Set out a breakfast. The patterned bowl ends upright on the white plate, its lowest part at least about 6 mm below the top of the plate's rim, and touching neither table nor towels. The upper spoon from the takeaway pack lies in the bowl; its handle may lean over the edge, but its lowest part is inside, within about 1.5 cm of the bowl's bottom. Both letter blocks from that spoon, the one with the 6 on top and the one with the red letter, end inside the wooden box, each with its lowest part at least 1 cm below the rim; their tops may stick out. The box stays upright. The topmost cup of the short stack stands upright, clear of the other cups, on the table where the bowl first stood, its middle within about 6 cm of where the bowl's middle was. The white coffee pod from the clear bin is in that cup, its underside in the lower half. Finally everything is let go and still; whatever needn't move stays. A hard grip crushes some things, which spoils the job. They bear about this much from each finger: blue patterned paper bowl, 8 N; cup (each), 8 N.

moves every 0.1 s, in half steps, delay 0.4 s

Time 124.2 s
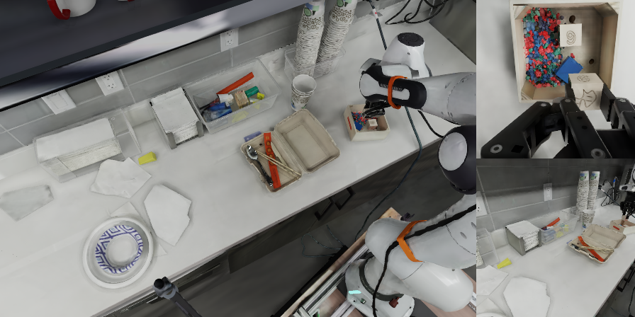C564 R620753422502600501506501400030e620633315

R494506514500496504490
R494506514500496504490
R494504510
R496502506
R496500502
hold
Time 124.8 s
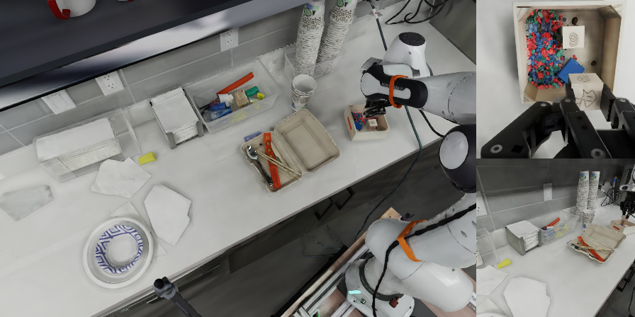C564 R620753423501600501506501400030e621634315

R498498498
R498498496
R500498496
R500498496
R502498496
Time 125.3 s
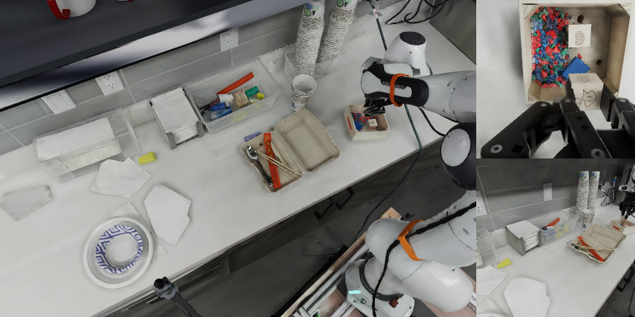C564 R620754424499600501508501400030e622635317

R502498496
R502498496
R502498496
R500528496
R498552496
R496558496
R496566500
R496564504
R496558506
R496552506
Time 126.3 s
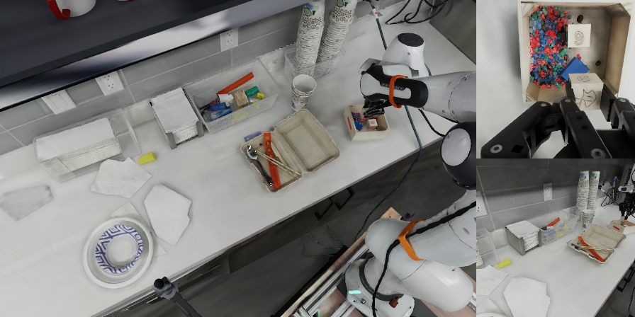C564 R619756424500600501509501400030e623635318

R496544504
R496536504
R496532504
R496530504
R496530504
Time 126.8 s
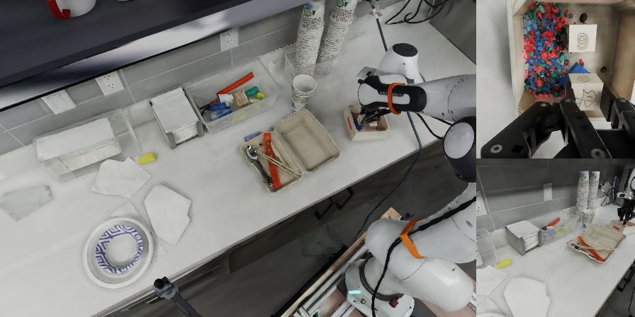C564 R619765423500600500509500400030e627638322

R496528502
R496524502
R496522502
R498518502
R498516502
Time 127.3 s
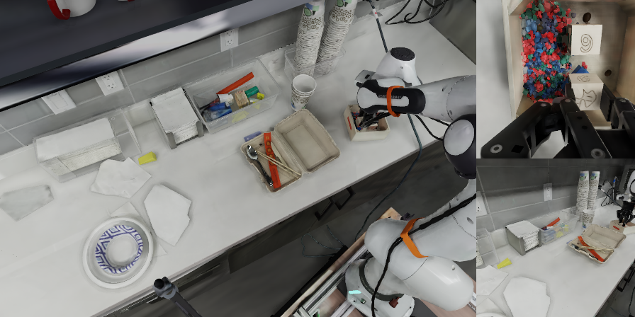C564 R619769424499600500509500400030e628640324

R498514502500504498515
R496514502500504498515
R496514502500504500515
R496512502502504500508
R498508502
